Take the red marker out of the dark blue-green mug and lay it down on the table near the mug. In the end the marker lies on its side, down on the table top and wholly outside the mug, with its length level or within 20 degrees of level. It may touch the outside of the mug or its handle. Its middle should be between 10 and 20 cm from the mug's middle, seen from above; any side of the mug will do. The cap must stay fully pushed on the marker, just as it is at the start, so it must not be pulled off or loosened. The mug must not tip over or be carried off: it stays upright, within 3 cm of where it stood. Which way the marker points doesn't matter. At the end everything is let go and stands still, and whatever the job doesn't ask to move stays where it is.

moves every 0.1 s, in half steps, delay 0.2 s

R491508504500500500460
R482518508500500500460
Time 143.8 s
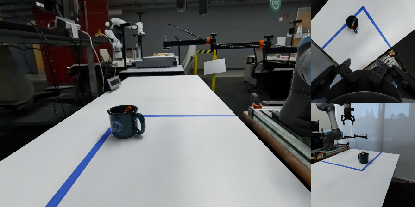C517 R522482376499600502571499571085

R456544520497500497460
R431568528493500494490
R403594542488500489460
R380614551485500486469
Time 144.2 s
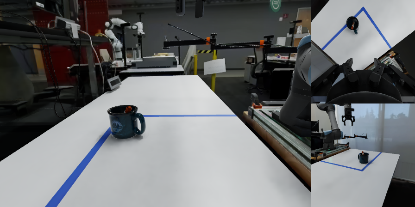C517 R519483377499600502571499571064

R363624561483502484482
R352630566482502483482
R347632569480502481494
R343632570480502481500
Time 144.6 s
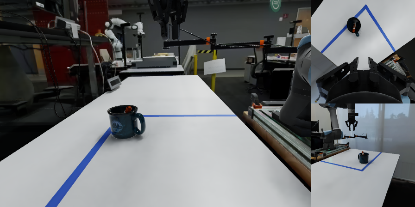C517 R506495383504600497571499571030

R343632570480502481500
R343634570480502481500
R352638566480500483500
R361640560482500483500
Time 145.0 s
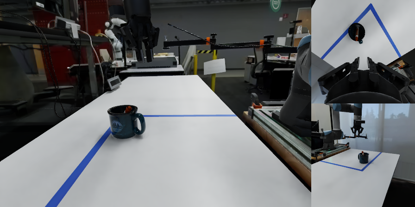C517 R487510391512599489571499570027

R390636547485500486500
R416630533488500489500
R448606518492500492500
R471584507495500497500
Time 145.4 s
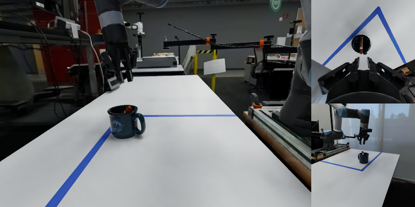C517 R470526399518597482571500570027

R487556503
R494536499
R499522498
R500514498
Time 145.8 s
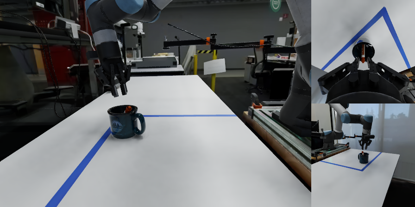C517 R465536400520596479571500570027

R503510497
R503508497
R503506497
R502504499
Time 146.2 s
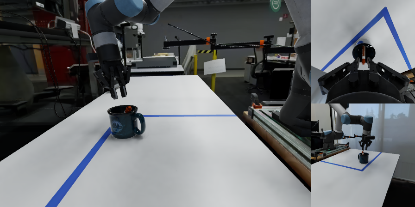C517 R464538401520596479571500570027

hold
hold
hold
hold
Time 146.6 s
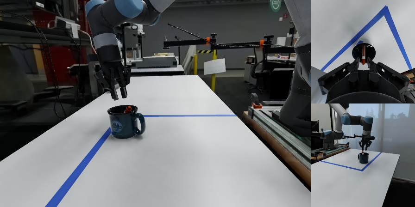C517 R465539400520596479571500570027

hold
R502510499
R505524497500502500500
R510542492
R513558489
R514564487
R514566487
R512560486
